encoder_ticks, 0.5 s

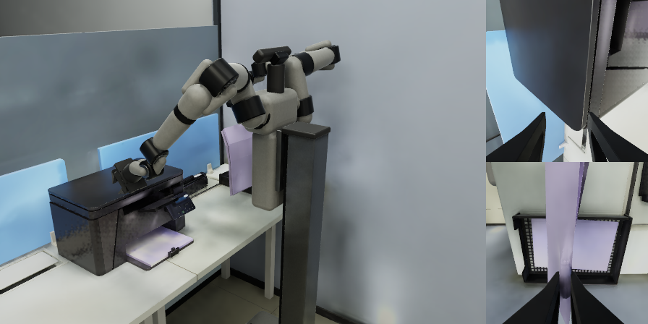R joints -82 91 -74 -136 7 35 -76, 351 -256 377, -2 1 -100, 100 -1 -2, 8. L joints -64 116 -95 -115 -13 -8 8, 318 456 307, 77 2 -64, -64 -2 -77, 36. Torso joints 705. Base. Camera -740 1183 836, 57 -75 -34, -79 -61 0
1115,3086,1201,499,2126,2445,1185,8,1323,3368,961,742,1904,1953,2139,36,705,0,0,2048

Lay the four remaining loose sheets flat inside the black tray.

1108,3311,1153,569,2084,2146,1180,0,1323,3368,961,742,1904,1953,2139,38,705,0,0,2048
